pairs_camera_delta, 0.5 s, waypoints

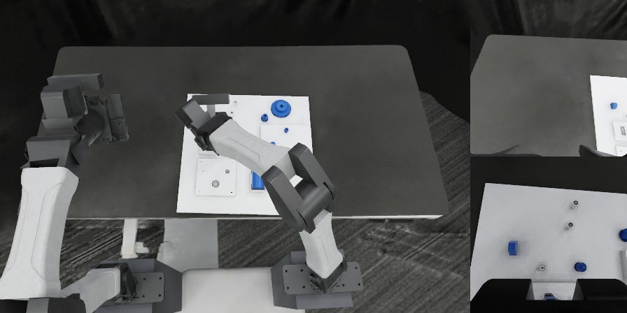R -45 -38 964, 9 -20 98, 100 -3 -10, 9. L -293 -65 771, -4 -41 91, 100 -6 2, 74. Camera 909, 1 -39 -92

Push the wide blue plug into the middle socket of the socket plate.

R: position x=-3 y=-4 z=+1 rotation rx=+0.2 ry=-0.4 rz=+0.2 grip=-9 | L: rotation rx=-0.1 ry=+0.0 rz=+0.0
